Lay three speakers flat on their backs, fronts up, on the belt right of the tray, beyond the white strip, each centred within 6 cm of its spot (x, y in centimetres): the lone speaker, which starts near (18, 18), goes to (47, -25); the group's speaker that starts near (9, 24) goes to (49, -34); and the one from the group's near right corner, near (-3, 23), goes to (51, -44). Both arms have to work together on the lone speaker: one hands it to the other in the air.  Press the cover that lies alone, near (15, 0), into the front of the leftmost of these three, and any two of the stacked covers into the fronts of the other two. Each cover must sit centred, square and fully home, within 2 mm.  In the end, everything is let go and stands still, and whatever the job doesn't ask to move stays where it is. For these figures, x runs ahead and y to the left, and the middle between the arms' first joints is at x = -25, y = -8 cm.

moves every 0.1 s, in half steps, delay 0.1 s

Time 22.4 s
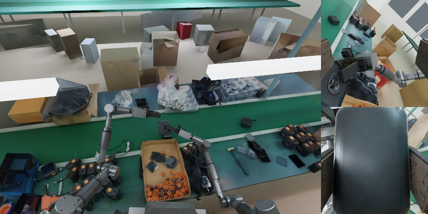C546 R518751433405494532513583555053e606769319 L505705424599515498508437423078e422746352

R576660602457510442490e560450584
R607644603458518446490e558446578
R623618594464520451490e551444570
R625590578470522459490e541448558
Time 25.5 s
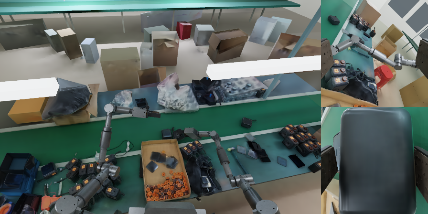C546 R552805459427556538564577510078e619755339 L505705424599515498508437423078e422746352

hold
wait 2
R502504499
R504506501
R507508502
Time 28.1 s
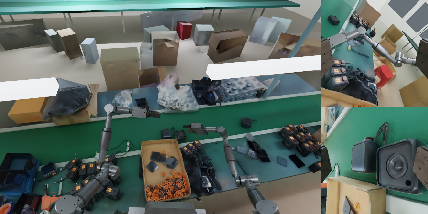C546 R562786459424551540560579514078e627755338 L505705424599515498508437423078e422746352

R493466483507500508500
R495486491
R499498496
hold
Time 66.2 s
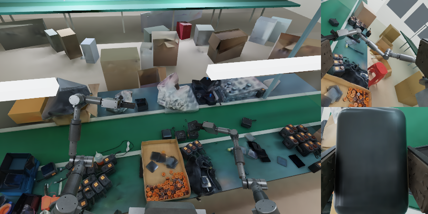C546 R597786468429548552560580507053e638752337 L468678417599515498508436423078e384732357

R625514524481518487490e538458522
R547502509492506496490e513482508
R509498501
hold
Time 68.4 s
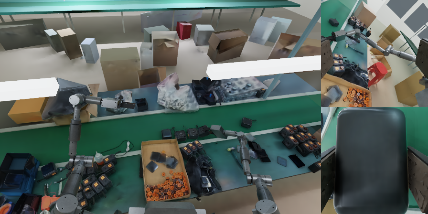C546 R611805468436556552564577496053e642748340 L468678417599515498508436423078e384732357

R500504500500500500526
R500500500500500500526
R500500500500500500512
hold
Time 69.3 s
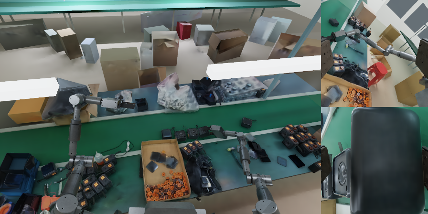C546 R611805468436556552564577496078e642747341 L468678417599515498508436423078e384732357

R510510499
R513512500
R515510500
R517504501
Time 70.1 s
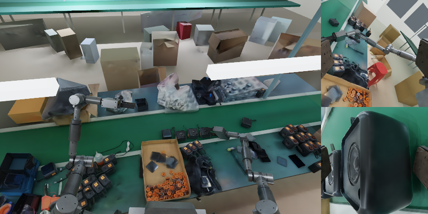C546 R618808468436556553564577496078e643744343 L468678417599515498508436423078e384732357

R521498500
R518500498
R515500500
R506492500
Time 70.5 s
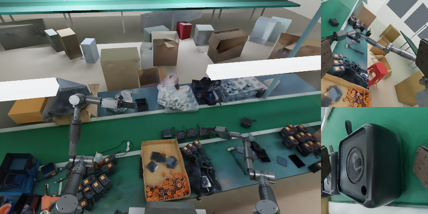C546 R622808468436556553564577496078e645742343 L468678417599515498508436423078e384732357

R503484501
R500468500
R499456498
R499444496
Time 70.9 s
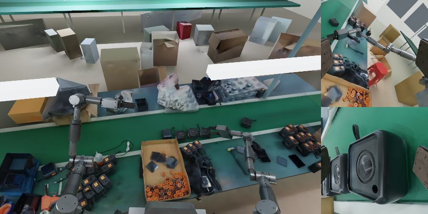C546 R622800469436555553563578496078e646743342 L468678417599515498508436423078e384732357

R499438496
R484434488503496495500
R469432480502494493500
R453428471503490491500
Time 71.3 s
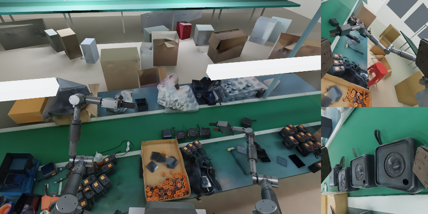C546 R619786467436556552565576498078e649746338 L468678417599515498508436423078e384732357

R441424464505486488500
R435424459503486489500
R434424458503486489500
R434424458505486488500
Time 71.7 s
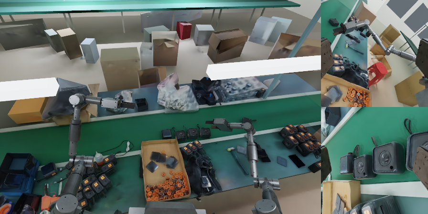C546 R605769458435560547570571507078e651748335 L468678417599515498508436423078e384732357

R433424458505486488500
R439430465503488489500
R446436469503488491500
R464458478502492493500
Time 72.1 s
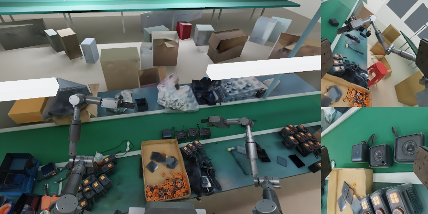C546 R592755450436564542575565515078e651746337 L468678417599515498508436423078e384732357

R477472486503496495500
R490488495
R497498499
hold
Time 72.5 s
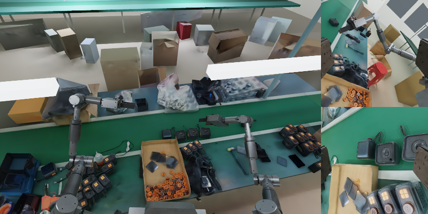C546 R589751448436565542576563518078e650746338 L468678417599515498508436423078e384732357

hold
R477520494499496496500e489504504
R413572475496486487500e458520507
R334630445492472475500e421538508
R272664408495460464500e387548506
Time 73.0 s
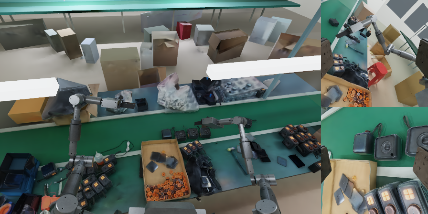C546 R572766443440573533580556523078e642749338 L468678417599515498508436423078e384732357

R235668369502450460500e365550498
R339594414503468476500e417530496
R350576402509468476500e419522490
R295596354519452467500e387528481
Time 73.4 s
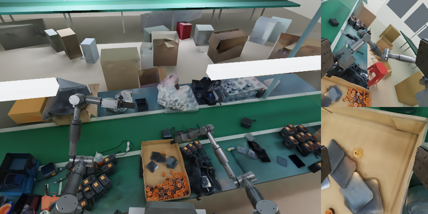C546 R532793422452585521582534546078e620757337 L468678417599515498508436423078e384732357

R280586324522444468500e374526472
R339554360522456476500e404516475
R403526409515474487500e442508482
R461508462505490496500e475502493
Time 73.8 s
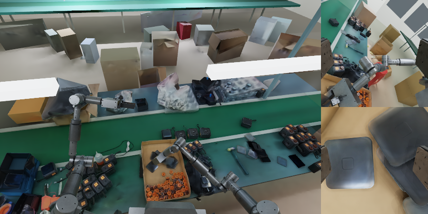C546 R496806392461590519565512575078e603761334 L468678417599515498508436423078e384732357

R494500495
hold
hold
hold
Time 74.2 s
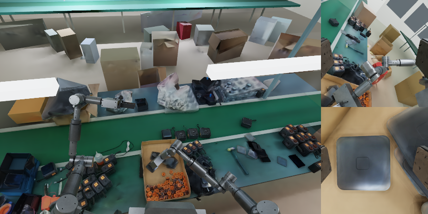C546 R495806391462590519565512575078e600761333 L468678417599515498508436423078e384732357

hold
R497504499
R495508497
R494510495
R494510495
R497508497501498502500
R497508497e494512481
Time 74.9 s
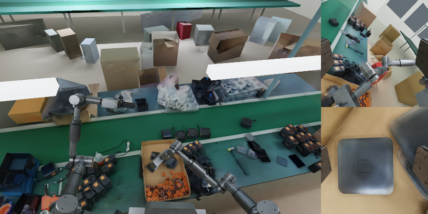C546 R494807391461590519565513575078e600762332 L468678417599515498508436423078e384732357

R497508497e490512482
R496506495
R497506497
R499506498
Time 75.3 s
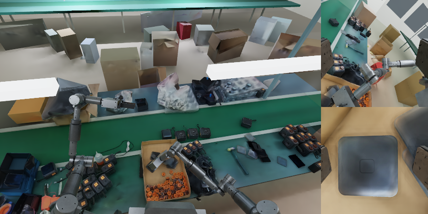C546 R493809390460590519564513575078e599763330 L468678417599515498508436423078e384732357

R497506499
R497506497
R497506497501500502500e496508487
R497504499e495508485
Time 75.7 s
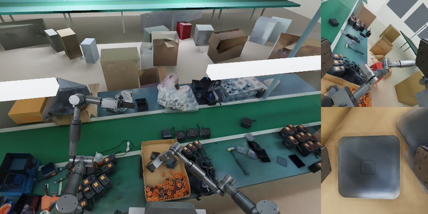C546 R493810390460590519564513575078e598763329 L468678417599515498508436423078e384732357

R499506496
R497506497
R497506497
R497504499
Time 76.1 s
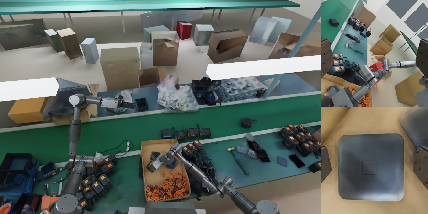C546 R492811389460589519564513575078e598764327 L468678417599515498508436423078e384732357

hold
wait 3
R499504498
R499508496
R498508492
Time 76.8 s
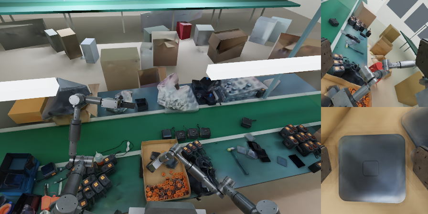C546 R492812389459589519565513575078e598765327 L468678417599515498508436423078e384732357

R495506491502498499500
R494504494
R494502494
R496504495505500494500
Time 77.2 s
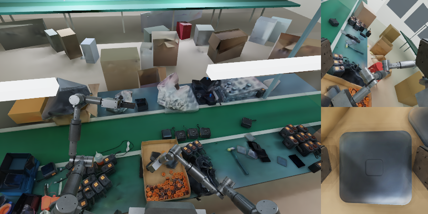C546 R491813388460589520564512576078e597765326 L468678417599515498508436423078e384732357

R497506497512500490500
R497506497512500490500
R497508497510500491500
R497504499505500496491e490504488
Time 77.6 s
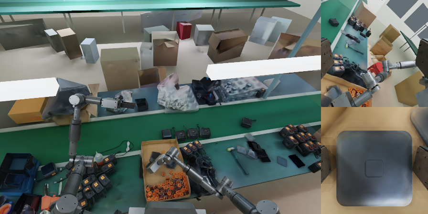C546 R491814388466590527565501576078e596765326 L468678417599515498508436423078e384732357

R500502500502500499491e495506489
hold
hold
hold
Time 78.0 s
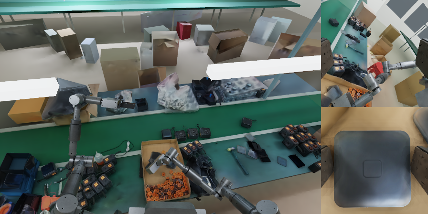C546 R490814387466590527565501576073e595765326 L468678417599515498508436423078e384732357

R500490500500500500506
R500482500
R512462511500504500500
R520444523500508500500
R537434545503514501500
R550432560503518501500
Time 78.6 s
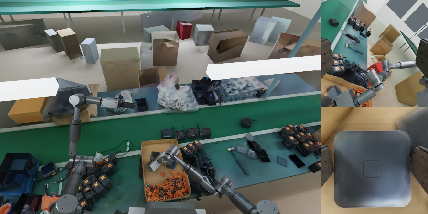C546 R495804391468590529569501573073e595763328 L468678417599515498508436423078e384732357

R556434564503520501500e506486519
R553436563503520501500e503488516
R539456544501514502500
R526470530503508501500
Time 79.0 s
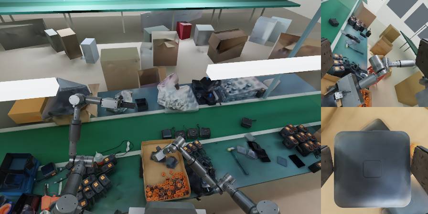C546 R505792404471589535578500563073e597761332 L468678417599515498508436423078e384732357

R512486513
R503496503
hold
hold
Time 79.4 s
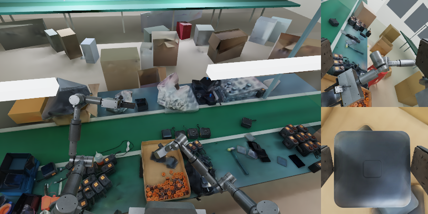C546 R507790406472589536579500562073e599759334 L468678417599515498508436423078e384732357

R540510563501520502500e510492512
R644528694506562505500e537480532
R741534771513588507500e560468546
R661518661509552503500e542480527
R602508586505530503500e526488515
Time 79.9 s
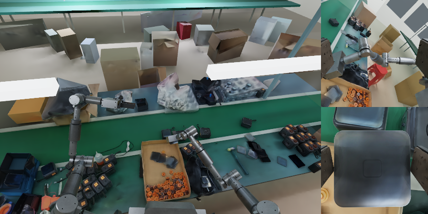C546 R541795445489586550598501521073e605756339 L468678417599515498508436423078e384732357

R552504547503516503500e511492509
R527502519502506499500
hold
hold
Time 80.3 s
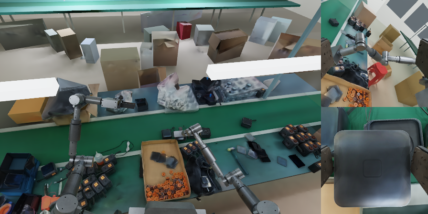C546 R548796450491585552599502514073e608755341 L468678417599515498508436423078e384732357

hold
R503502501
R505504503500498500500
R505502503
R507502502497498499500
R508502504
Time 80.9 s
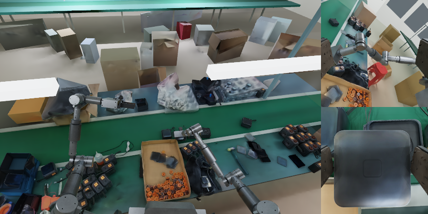C546 R548796450490585552599502516073e608755341 L468678417599515498508436423078e384732357

R506502505
R505504503500498500500
R505504503e496506493
R508502504e494506494
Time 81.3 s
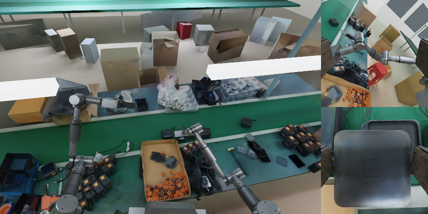C546 R549797451490585551598501517073e609755341 L468678417599515498508436423078e384732357

R505504503500498500500
R505504503
R505504503
R507504502498498501500
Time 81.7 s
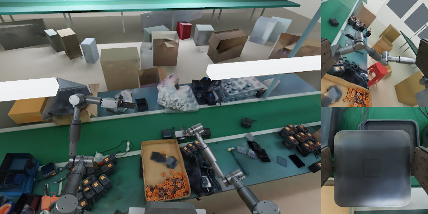C546 R550797451490585551598501518073e608755340 L468678417599515498508436423078e384732357

R505502503
hold
hold
hold
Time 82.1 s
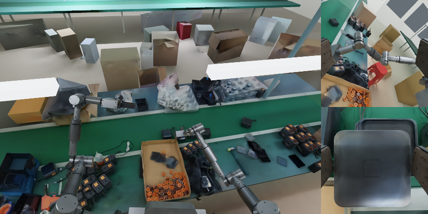C546 R551798452489586550598501519073e609755341 L468678417599515498508436423078e384732357

hold
R502502506
R504502511
R505504517
R507504521
R504502513
